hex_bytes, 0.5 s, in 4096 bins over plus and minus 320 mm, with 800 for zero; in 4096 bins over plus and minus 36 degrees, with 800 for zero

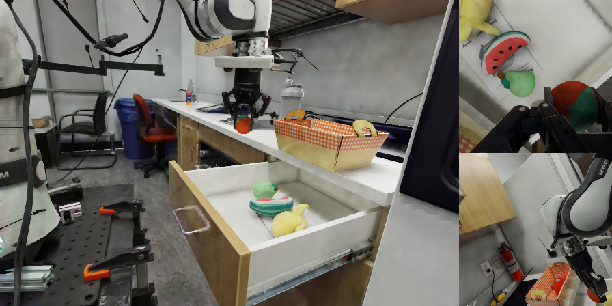R 46 101 637, -2 100 -3, -95 -1 32, 42. Camera 388, 1 27 96, 100 -5 0

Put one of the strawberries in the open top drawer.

7B97ECB2C800808800FBA
